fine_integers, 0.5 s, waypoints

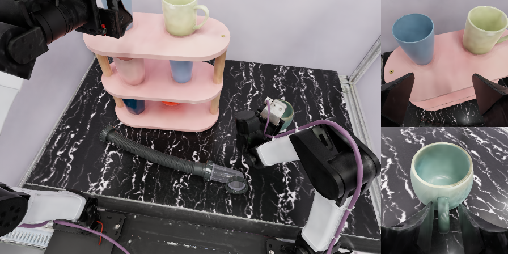R 399 -215 69, 81 -55 -21, -56 -83 3, 38. L 342 235 473, 96 -21 -20, -21 -98 1, 87. Camera -121 -14 767, 55 9 -83, 16 -99 0
39946,-21526,6867,20957,-6115,16787,3752,34175,23481,47338,23145,-2409,18941,8689

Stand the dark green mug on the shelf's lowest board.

40996,-21572,6713,21231,-5967,16991,2223,34164,23474,47353,23147,-2414,18937,8740
